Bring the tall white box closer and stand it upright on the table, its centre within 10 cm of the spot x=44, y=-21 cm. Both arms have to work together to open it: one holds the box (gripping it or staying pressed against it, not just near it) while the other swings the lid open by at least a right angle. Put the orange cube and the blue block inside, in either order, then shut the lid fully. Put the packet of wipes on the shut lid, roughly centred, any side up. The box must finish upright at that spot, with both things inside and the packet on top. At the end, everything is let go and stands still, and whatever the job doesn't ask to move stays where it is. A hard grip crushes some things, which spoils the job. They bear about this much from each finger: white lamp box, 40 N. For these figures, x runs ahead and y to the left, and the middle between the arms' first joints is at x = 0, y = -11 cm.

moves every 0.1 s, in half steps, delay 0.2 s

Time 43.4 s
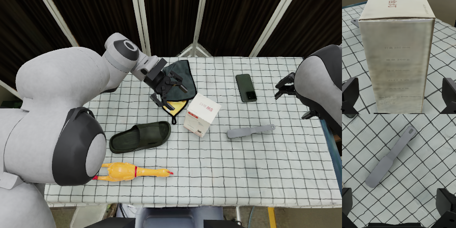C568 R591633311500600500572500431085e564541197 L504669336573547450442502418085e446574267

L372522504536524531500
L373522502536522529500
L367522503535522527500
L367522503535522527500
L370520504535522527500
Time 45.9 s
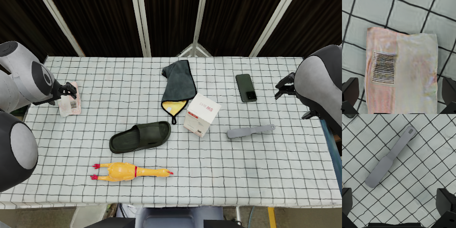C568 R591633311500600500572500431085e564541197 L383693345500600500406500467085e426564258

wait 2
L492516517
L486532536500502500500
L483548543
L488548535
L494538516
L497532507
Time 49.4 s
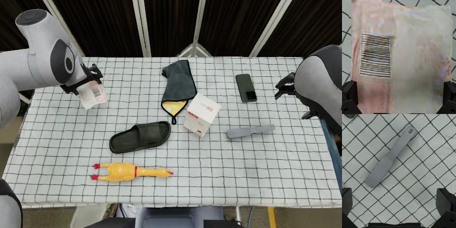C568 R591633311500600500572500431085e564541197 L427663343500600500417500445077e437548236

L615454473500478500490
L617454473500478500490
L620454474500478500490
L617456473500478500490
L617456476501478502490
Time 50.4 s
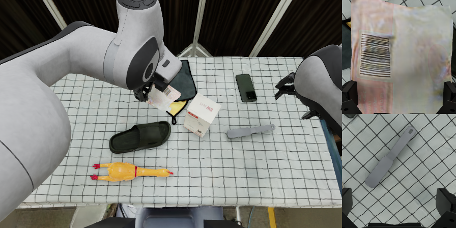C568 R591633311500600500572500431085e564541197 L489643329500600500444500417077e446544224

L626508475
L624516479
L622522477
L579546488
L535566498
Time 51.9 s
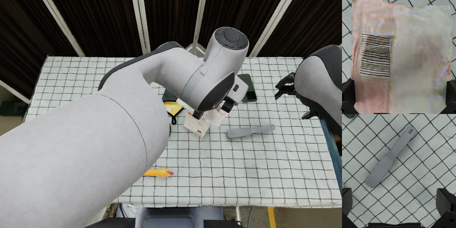C568 R591633311500600500572500431085e564541197 L531657321500600500445500417085e459551234

L500474500
L500448500
L484410498
L473394496
L426412502
L390440505
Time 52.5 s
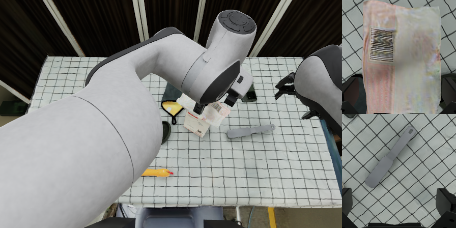C568 R591633311500600500572500431085e564541197 L528641322500600501445501417085e456548229

L364472506
L367478501
L401484497
L430488500
L473496499
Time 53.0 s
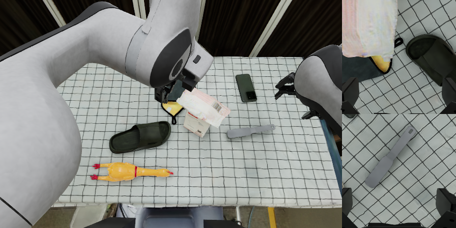C568 R591633311500600500572500431085e564541197 L496630324500600501445500416085e446543219

L494500499
L505502497
L502502496
hold
hold
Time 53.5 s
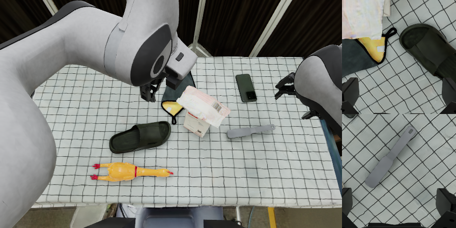C568 R591633311500600500572500431085e564541197 L493630324500600500445500417085e443542216

hold
hold
hold
hold
hold
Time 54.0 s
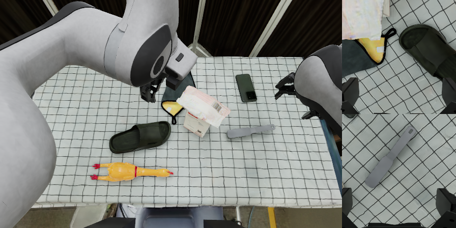C568 R591633311500600500572500431085e564541197 L493630323500600500445500417085e443542216

hold
hold
hold
hold
hold
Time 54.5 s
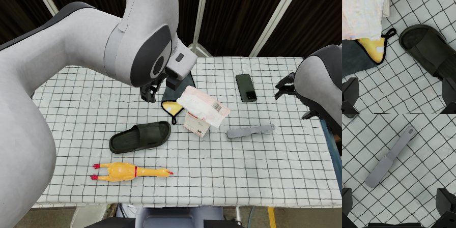C568 R591633311500600500572500431085e564541197 L493630323500600500445500417085e443542216

done
